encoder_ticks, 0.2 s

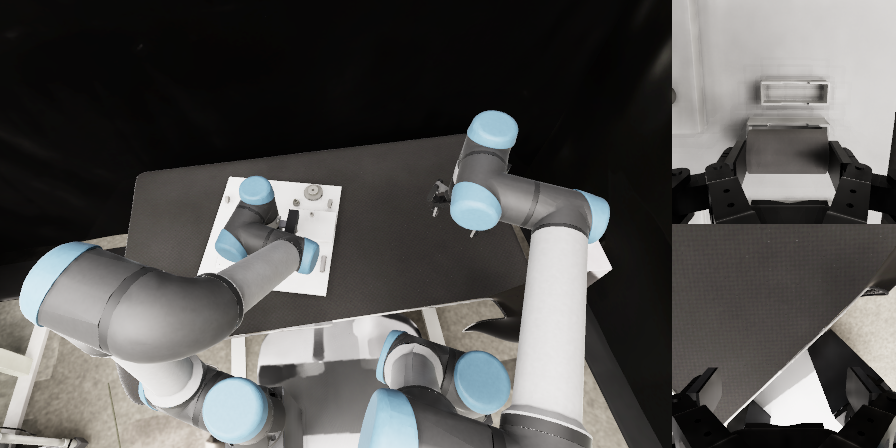R joints -205 -117 116 -89 -91 18, 323 -254 306, -2 0 -100, -68 -73 1, 85. L joints -206 -83 130 -135 -91 76, 428 185 57, -3 0 -100, -98 22 3, 54. Camera -118 43 1085, 51 -3 -86, -10 -99 -2
-281,713,3373,1040,1017,2253,85,-297,1103,3524,511,1014,2918,54

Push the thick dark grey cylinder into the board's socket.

-281,713,3373,1040,1017,2253,85,-300,1101,3540,482,1020,2915,14
